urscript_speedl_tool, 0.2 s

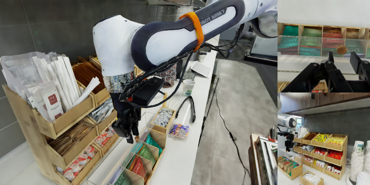R -9 361 366, 20 98 -10, -44 -1 -90, 36. Camera 571, 1 48 88, 100 -3 0

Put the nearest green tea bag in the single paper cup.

speedl(in_tool([0.001, 0.000, 0.001, 0.00, 0.00, 0.00]), a=5)
rq_move(152)
